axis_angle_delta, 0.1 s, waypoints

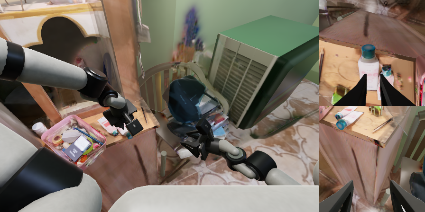R 400 -39 46, 49 77 -40, 84 -53 0, 49. L 432 201 90, 5 2 -100, -65 76 -2, 17. Base. Camera 66 61 578, 69 1 -72, 0 -100 -1

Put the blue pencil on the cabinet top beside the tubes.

right position: 0.0 -0.1 -0.1; rotation: 0.21 0.92 0.34 0.2; gripper: 4.8
left position: 0.1 2.7 1.3; rotation: 0.40 -0.40 0.83 2.8; gripper: 1.7
base: 0.0 0.0 0.1
